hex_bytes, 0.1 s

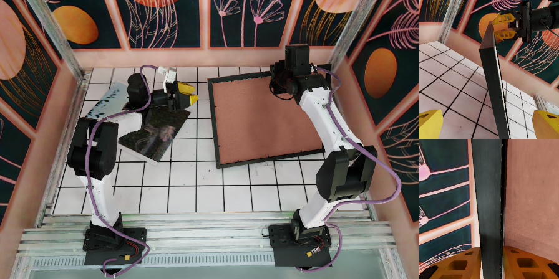R 220 680 650, -13 62 77, 10 78 -61, 16. L -53 719 597, 98 0 19, 16 -48 -86, 70. Camera 948, 0 87 50, 100 0 0

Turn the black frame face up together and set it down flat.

8007F6802810807805FFF7F480587F7F37F77FB3FE
